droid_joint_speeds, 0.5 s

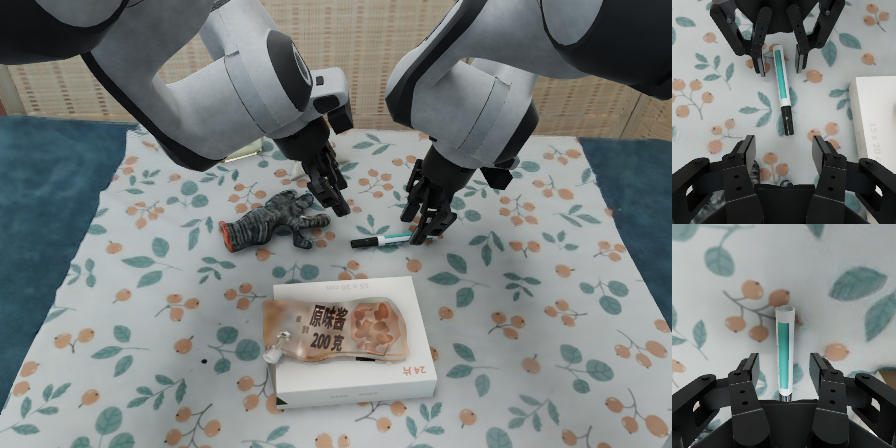R joints 5 33 0 -114 30 142 16, 586 -158 37, -5 30 -95, -99 -16 0, 45. L joints -12 28 -10 -114 -39 146 54, 577 -33 111, 1 -45 -89, -100 -5 2, 51. Camera -57 3 679, 71 -4 -71, -2 -100 4

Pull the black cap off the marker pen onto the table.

[0.00, 0.04, 0.01, 0.01, 0.02, 0.03, -0.02, 0.47, 0.00, 0.00, 0.00, 0.00, 0.00, 0.00, 0.00, 0.40]
